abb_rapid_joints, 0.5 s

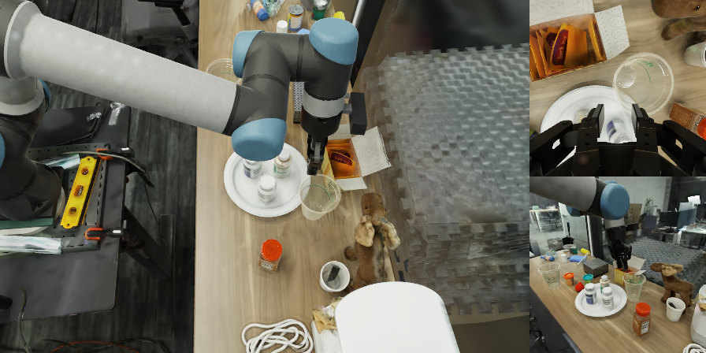R joints -190 -61 82 -113 -103 1, 684 -40 153, 0 -23 -97, -19 -96 22, 32. Camera 535 -404 827, 6 44 -89, 100 -7 3
MoveAbsJ [-190.0,-61.2,81.9,-112.9,-102.8,0.6], vmax, fine, tool0;
g_MoveTo 32.4;

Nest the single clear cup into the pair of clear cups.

MoveAbsJ [-188.8,-59.2,78.9,-112.1,-104.8,-9.2], vmax, fine, tool0;
